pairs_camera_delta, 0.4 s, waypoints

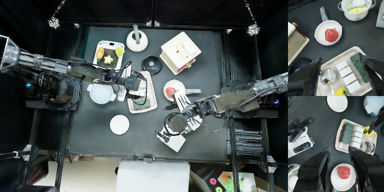R 95 70 674, -60 22 77, -48 -87 -13, 30. L -4 -34 751, 79 20 58, -22 97 -4, 65. Camera 888, 0 -23 -97

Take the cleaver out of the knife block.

R: position x=+14 y=+20 z=-23 rotation rx=+21.8 ry=-3.2 rz=-27.8 grip=-7 | L: position x=+35 y=-35 z=+6 rotation rx=-2.8 ry=-9.2 rz=+7.0
